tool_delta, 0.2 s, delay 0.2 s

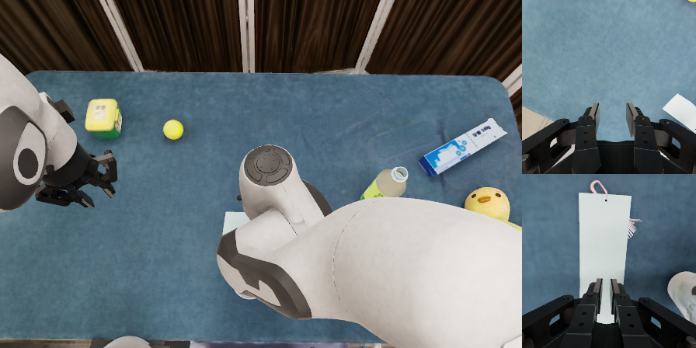R 13 791 196, 0 100 -1, -10 -1 -99, 11. L -293 615 206, 6 99 -10, 86 0 51, 31. Camera 859, 0 93 37, 100 0 0

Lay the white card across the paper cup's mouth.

R503495510501500500501 L500500500500500500501
